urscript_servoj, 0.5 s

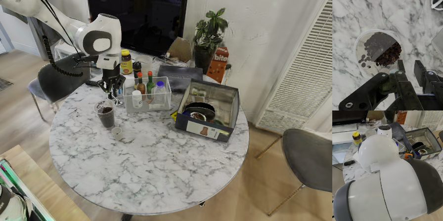R joints 41 24 -30 -117 20 129 99, 536 124 167, -17 2 -99, 96 -20 -17, 22. Camera 131 -473 735, 59 41 -70, 59 -81 3
servoj([0.7086, 0.4258, -0.5205, -2.0457, 0.3444, 2.2594, 1.7357])
rq_move(193)

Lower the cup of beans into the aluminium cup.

servoj([0.7045, 0.4744, -0.5077, -2.0617, 0.3926, 2.3136, 1.7196])
